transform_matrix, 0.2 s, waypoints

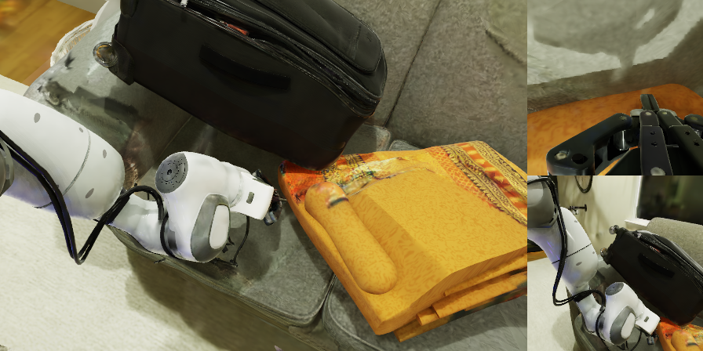R 704 -185 54, 50 -35 -79, 70 71 13, 0. Camera 319 -344 840, 46 25 -85, 47 -88 0
matrix: -0.516 0.697 0.498 0.704 0.617 0.706 -0.349 -0.185 -0.595 0.127 -0.794 0.054; gripper: 0.000

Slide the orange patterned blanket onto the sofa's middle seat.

matrix: -0.390 0.754 0.528 0.710 0.700 0.616 -0.362 -0.186 -0.598 0.228 -0.768 0.110
